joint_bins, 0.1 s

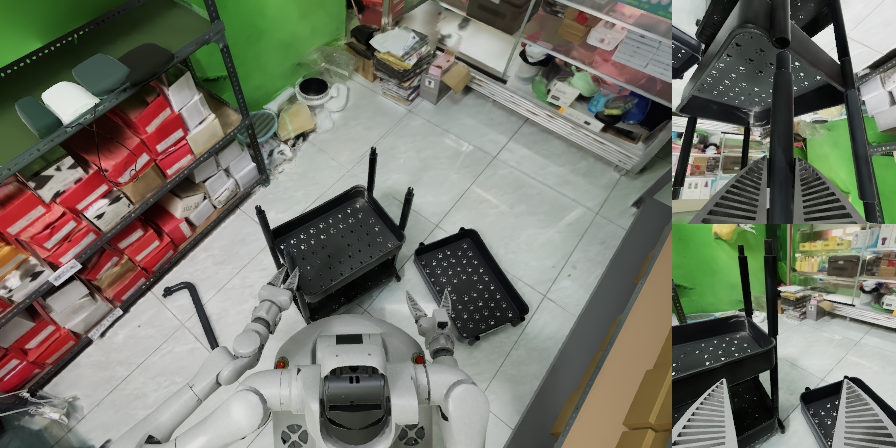R joints -127 3 9 -163 6 -18 5, 338 -267 529, 93 -1 -38, -2 -100 0, 119. L joints 129 59 -49 -164 112 -19 -30, 406 185 603, 87 -27 -41, 30 95 2, 25. Camera -138 21 1786, 52 1 -85, -3 -100 -3

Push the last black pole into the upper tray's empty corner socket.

128 128 128 128 128 128 128 254 130 126 132 129 134 132 131 0
